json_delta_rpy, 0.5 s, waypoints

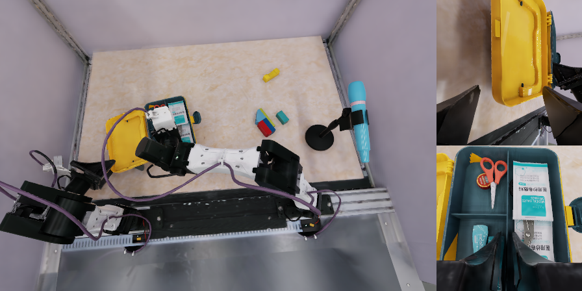R 281 150 123, 88 15 -45, 18 -98 2, 17. L 184 375 95, 87 -40 -29, 9 -46 89, 89. Camera -36 -3 840, 34 -1 -94, -8 -100 -2

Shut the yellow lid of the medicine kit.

{"right": {"position": {"x": 2.7, "y": -34.1, "z": 59.6}, "rotation": {"roll": 0.6, "pitch": -0.5, "yaw": 0.0}}, "left": {"position": {"x": -0.2, "y": -0.6, "z": 0.2}, "rotation": {"roll": -0.3, "pitch": 0.2, "yaw": -0.2}, "grip": 0.98}}
